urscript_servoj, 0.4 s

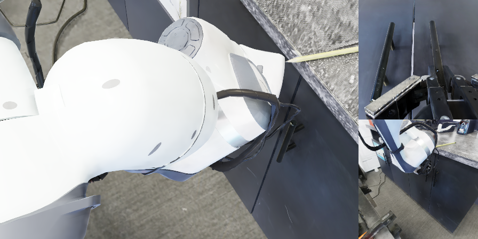R joints -12 72 19 -78 -98 168 82, 748 105 -167, 51 1 -86, -2 100 1, 13. Camera 374 -264 691, 22 42 -88, 88 -47 0
servoj([-0.2161, 1.2539, 0.3280, -1.3567, -1.7165, 2.9361, 1.4283])
rq_move(217)

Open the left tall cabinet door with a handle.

servoj([-0.1411, 1.0820, 0.3112, -1.6395, -1.9245, 2.7578, 1.9703])
rq_move(254)
